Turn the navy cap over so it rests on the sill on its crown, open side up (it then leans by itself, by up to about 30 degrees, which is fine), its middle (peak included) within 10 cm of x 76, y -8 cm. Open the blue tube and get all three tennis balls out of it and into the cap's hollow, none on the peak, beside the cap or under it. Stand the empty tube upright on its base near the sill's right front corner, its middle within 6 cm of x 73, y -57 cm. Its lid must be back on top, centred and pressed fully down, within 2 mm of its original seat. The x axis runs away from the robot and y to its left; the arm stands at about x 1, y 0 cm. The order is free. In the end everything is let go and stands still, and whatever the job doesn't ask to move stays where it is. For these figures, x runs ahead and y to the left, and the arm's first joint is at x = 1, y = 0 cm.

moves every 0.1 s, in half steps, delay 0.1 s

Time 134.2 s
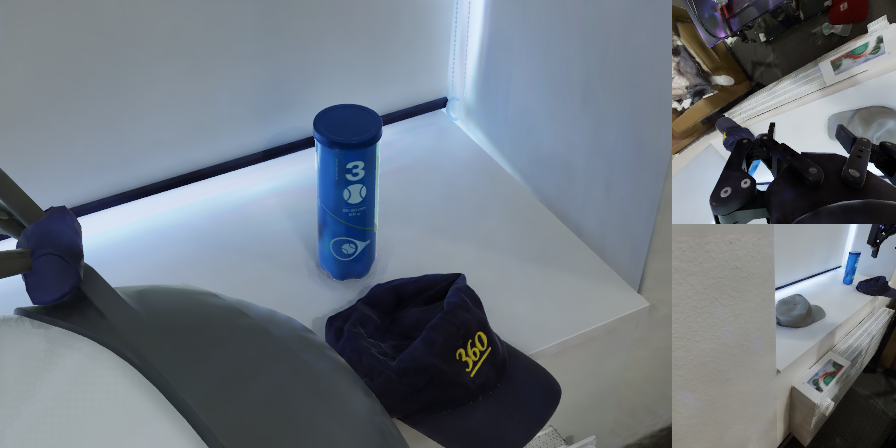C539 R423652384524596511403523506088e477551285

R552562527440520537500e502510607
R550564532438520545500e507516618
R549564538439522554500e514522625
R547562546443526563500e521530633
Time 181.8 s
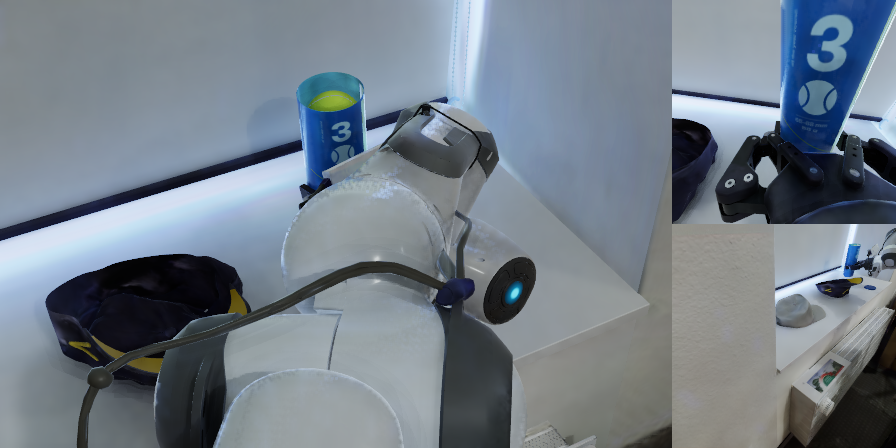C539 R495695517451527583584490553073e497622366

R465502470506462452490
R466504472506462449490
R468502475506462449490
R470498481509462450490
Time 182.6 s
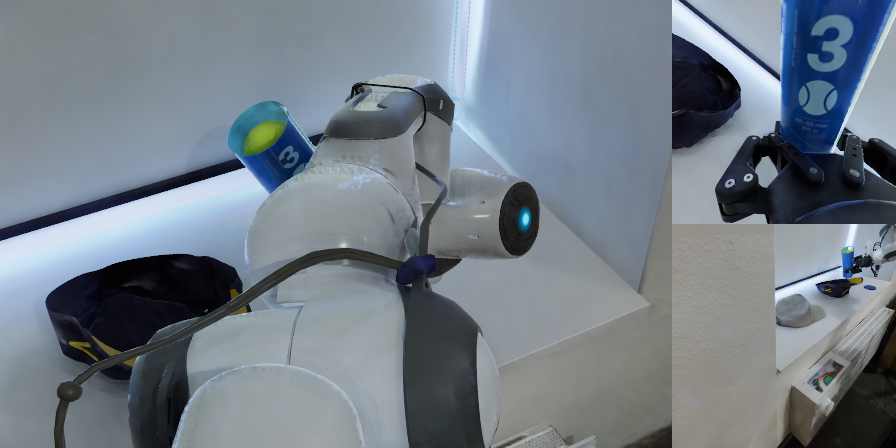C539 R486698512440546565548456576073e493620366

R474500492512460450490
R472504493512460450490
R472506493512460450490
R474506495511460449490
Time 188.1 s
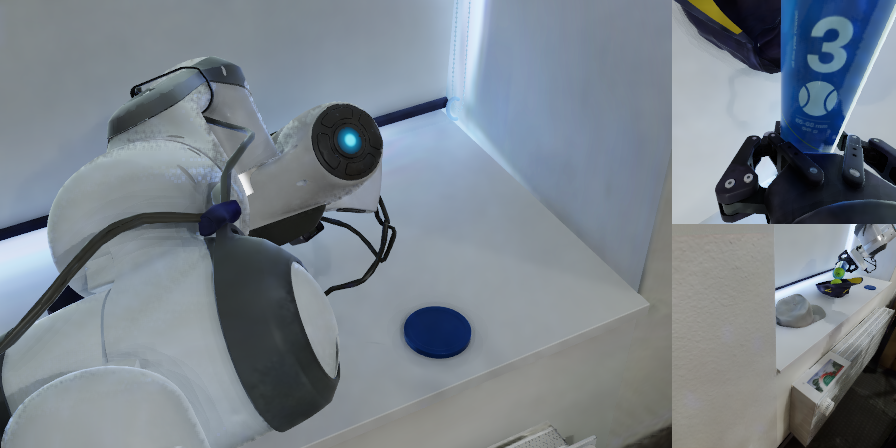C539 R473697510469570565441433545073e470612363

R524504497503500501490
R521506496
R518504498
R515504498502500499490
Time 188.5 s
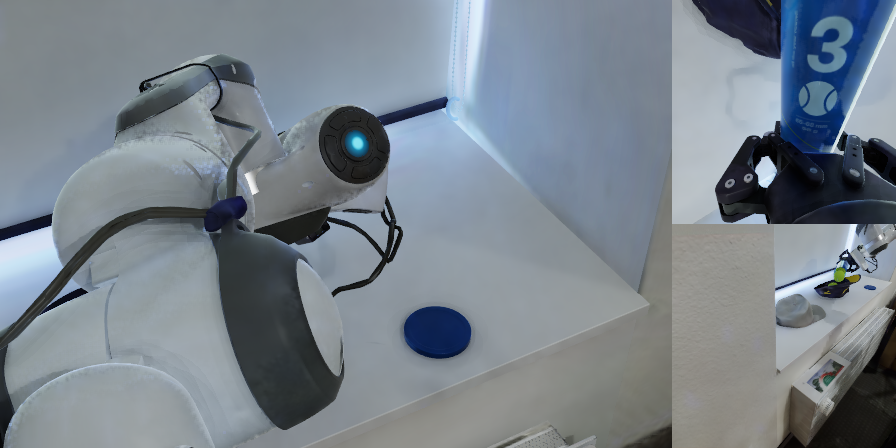C539 R475696510469569566441432543073e471611363

R513506499
R512508497
R512508497
R514510501502502499490
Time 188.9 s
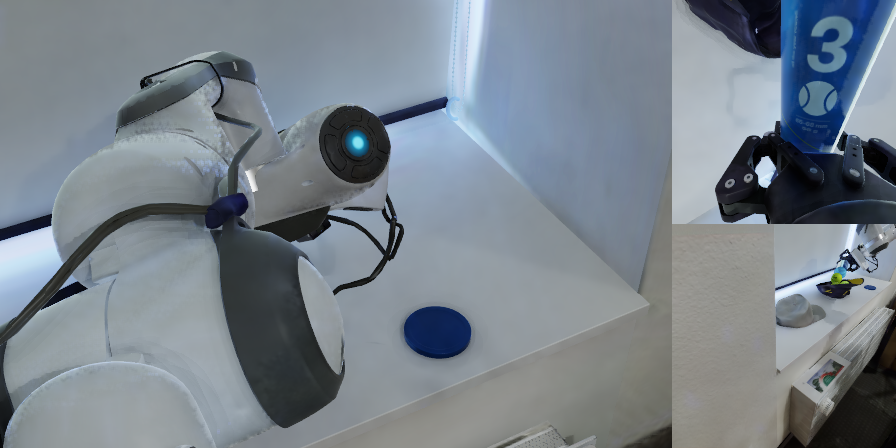C539 R475695510470569566440432543073e471611363

R514510503
R515510509
R516512514502500499490
R518512522503500498490
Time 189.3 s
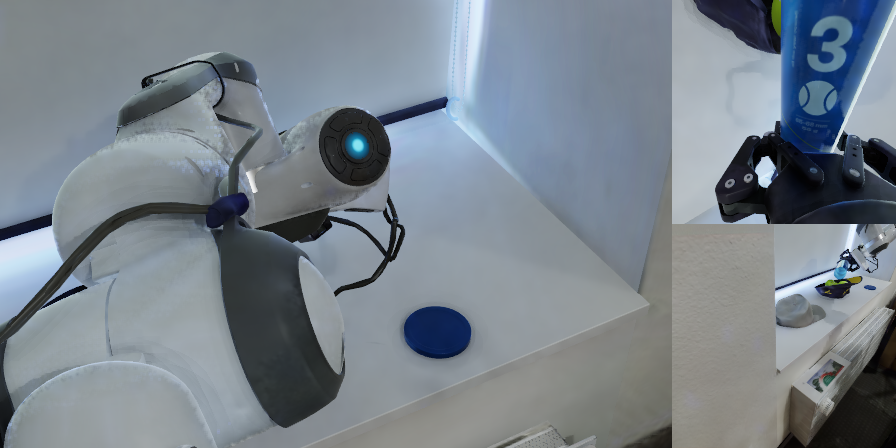C539 R475695510470568567440432542073e471610363

R519512531
R516510542505500497490
R514512553
R512514558504500495490
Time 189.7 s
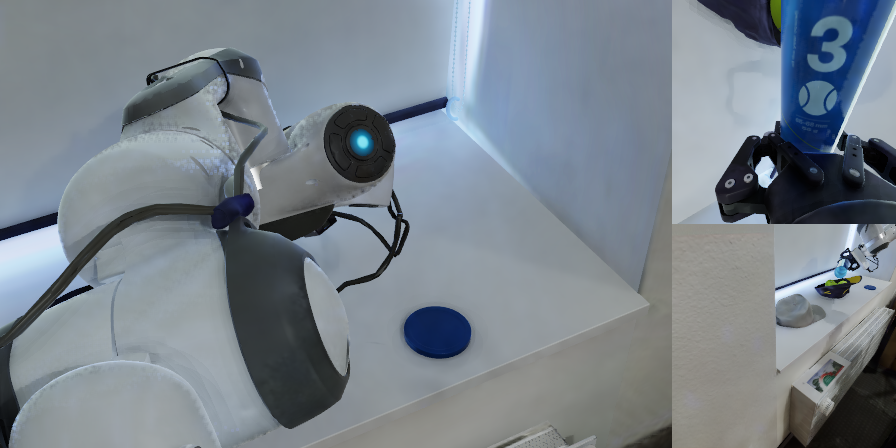C539 R476694512470567568440432541073e472611363

R511516559503500493490
R510506555505500492490
R507494550505500492490
R506472541505500492490
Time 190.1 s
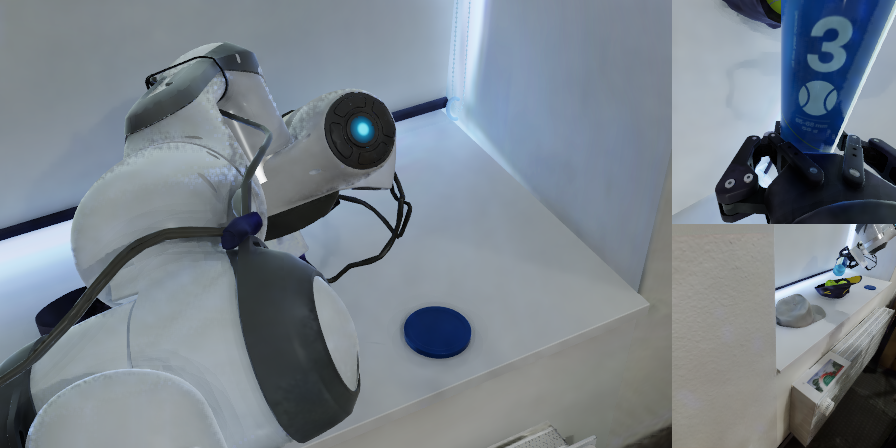C539 R477691517472566570439431539073e473616364

R509454534504500491490
R508470525500500493490
R505490516
R498510508
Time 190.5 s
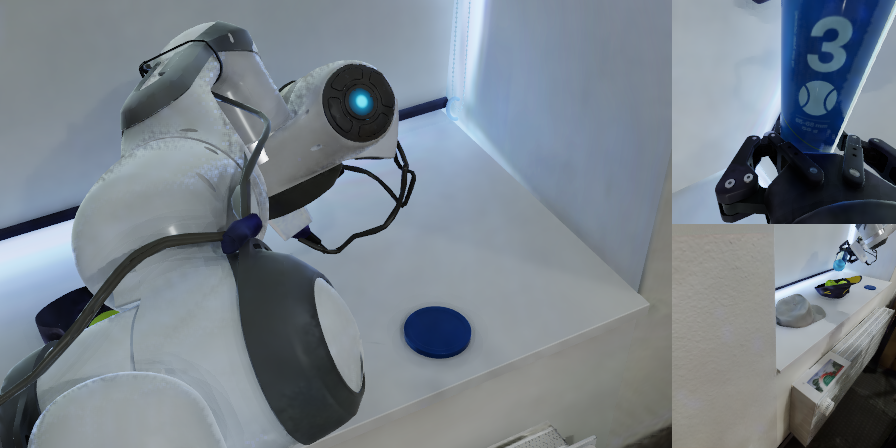C539 R479683521473563573437432537073e474617365

R496518505
R496520505
R496520505
R496518505
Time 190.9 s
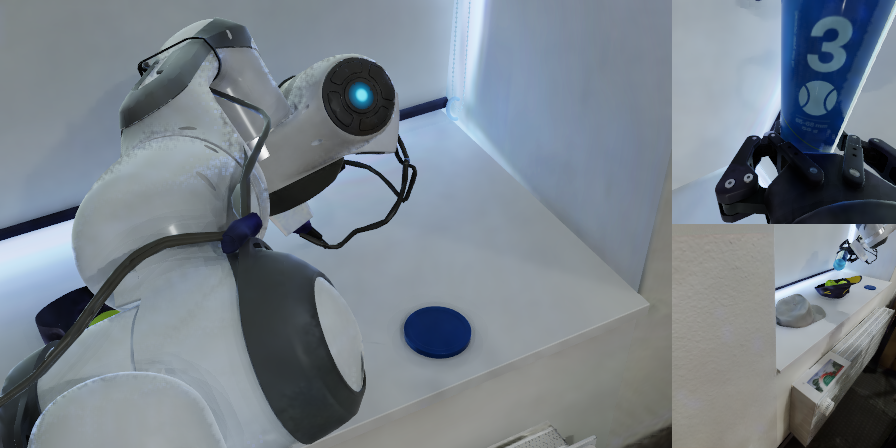C539 R479683521474564572436432537073e474617365

R497516507
R497514507
R499508506
hold
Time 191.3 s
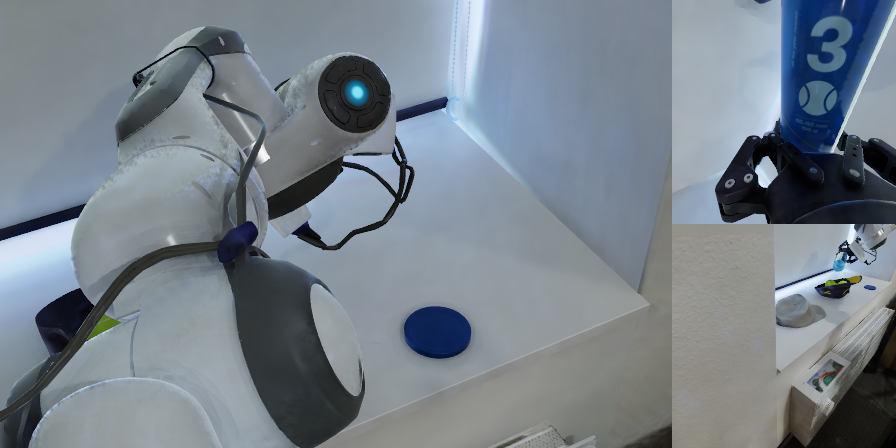C539 R479685522474566571436434538073e474620365

hold
R503494501
R503494498
R503496498
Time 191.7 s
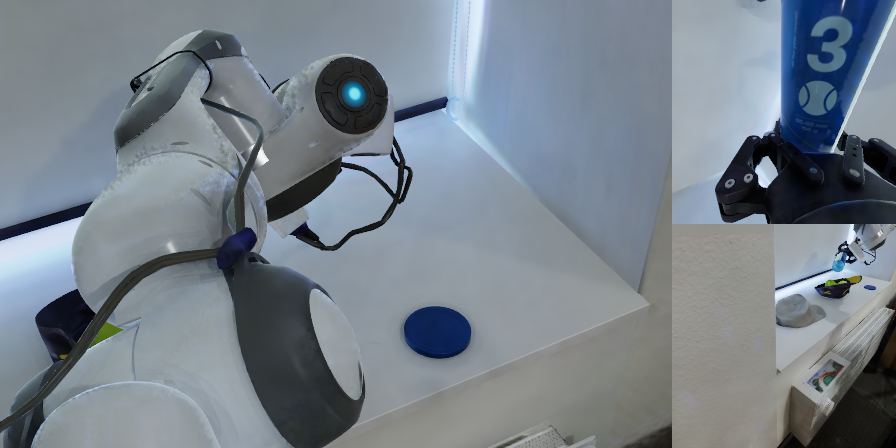C539 R478685522474566571435434538073e474621365

R502498496
R502498496
R502498496
R502498496
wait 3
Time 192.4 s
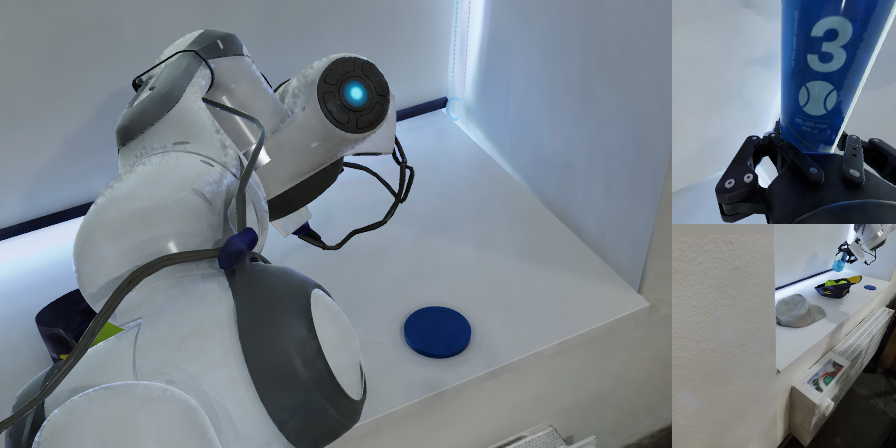C539 R479685522475566571436434538073e475621365

R498498497
R498498497
R507494493499504510490
R516490492498510520490
R532482487497518533490
R543476486495522541490
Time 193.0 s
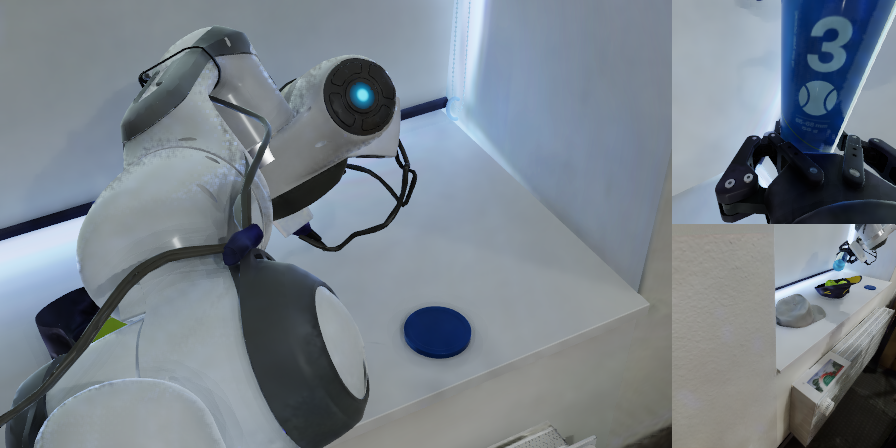C539 R480685522474565572440431540073e475619365

R551472483493526549490
R552468482492528552490
R554474481492528552490
R553478479492528552490
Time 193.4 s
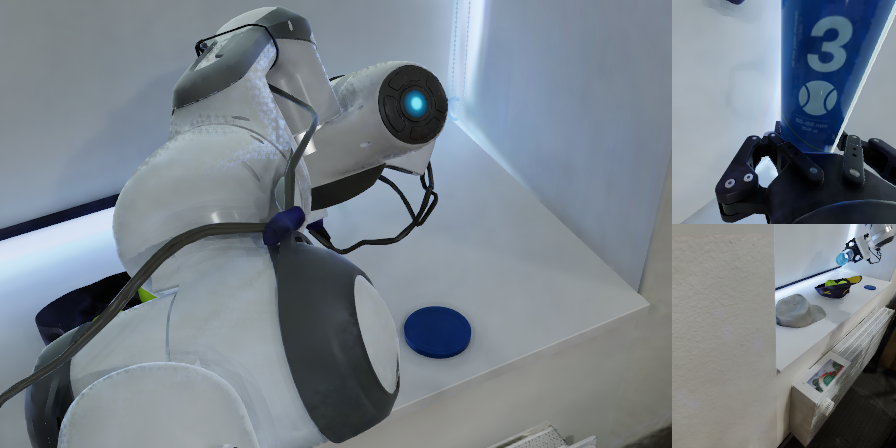C539 R488681520469560573462421548073e480615365

R556488480492528552490
R560494479491530555490
R565500479491530555490
R569504479491530555490
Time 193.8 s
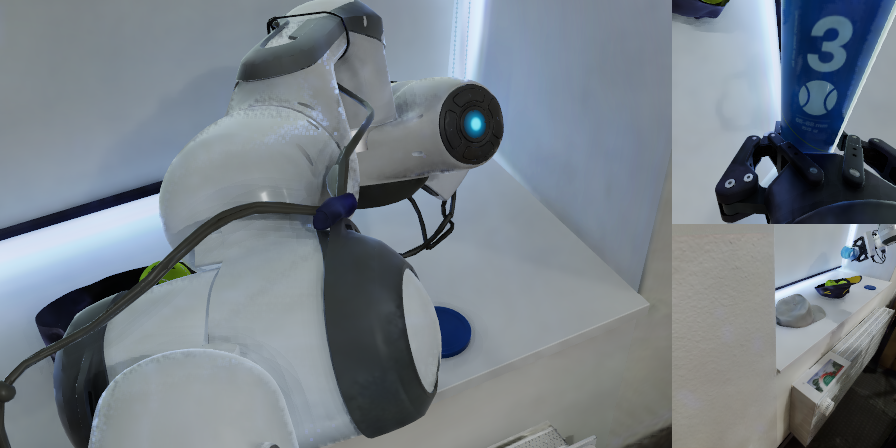C539 R497679518464554576489417554073e485610364

R572508479492530552490
R575512480492530552490
R577514481492530552490
R580518481491532555490
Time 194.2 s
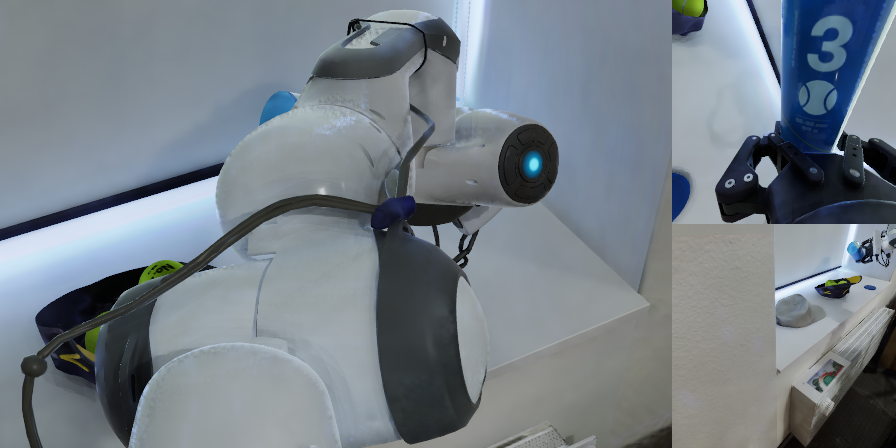C539 R507680515462548579518420557073e491609363

R583520482491532555490
R583522482491532555490
R586524483490532553490
R587528484492532552490
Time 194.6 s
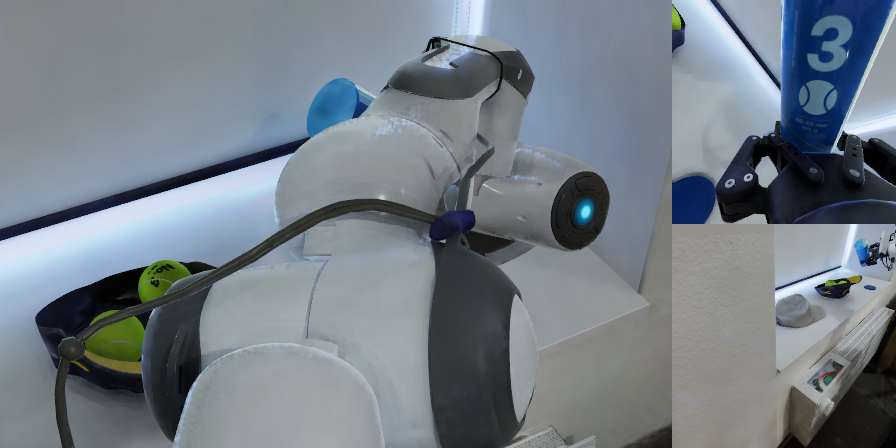C539 R518683513462541583546430556073e498609363

R587530484492532552490
R589534485493532554490
R590538487491530555490
R593540487491530555490
